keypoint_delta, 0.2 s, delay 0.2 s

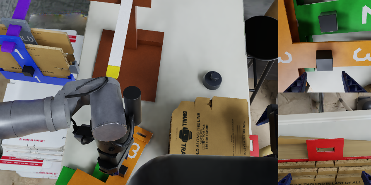R 334 757 145, -9 100 1, -11 0 -99, 95. L -52 790 85, 0 96 -28, 42 25 87, 49. Camera 891, 0 93 36, 100 0 0

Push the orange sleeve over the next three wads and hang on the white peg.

R500500500501500505499500496 L500517497503501501499498494
